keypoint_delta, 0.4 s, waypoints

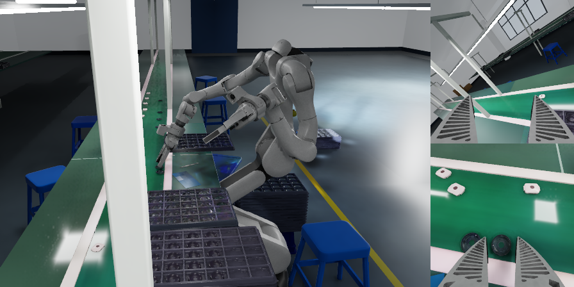R -311 821 1943, -48 87 -13, -27 0 96, 58. L 2 388 1165, -65 20 -74, -50 61 61, 119. Camera 851, 0 34 94, 100 0 0

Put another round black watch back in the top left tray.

R500515500500500494498500503 L500500500
